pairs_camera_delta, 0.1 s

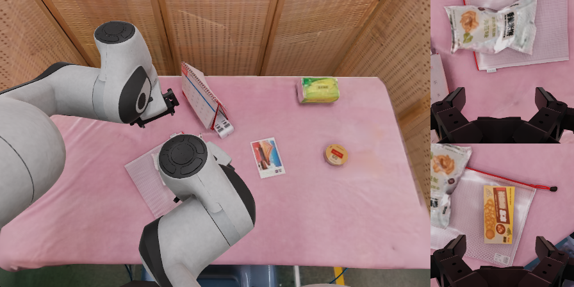R -42 137 639, 1 37 93, 76 60 -25, 85. L -174 -75 727, 0 37 93, -89 42 -16, 85. Camera 835, -1 -37 -93

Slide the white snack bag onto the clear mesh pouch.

done
